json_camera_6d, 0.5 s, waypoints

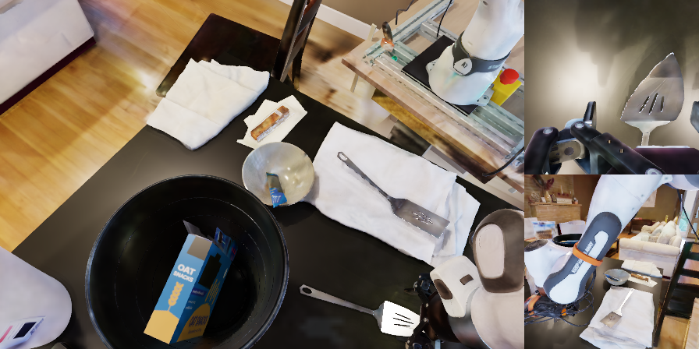R 280 276 657, -20 36 91, -32 85 -41, 88. Camera 737, 0 -46 -89
{"arm": {"position": [0.280, 0.276, 0.657], "rotation": [0.926, 0.373, 0.057, -0.319, 0.853, -0.413], "gripper": 0.088}}

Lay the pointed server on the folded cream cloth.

{"arm": {"position": [0.274, 0.291, 0.666], "rotation": [0.926, 0.374, 0.041, -0.322, 0.843, -0.431], "gripper": 0.088}}
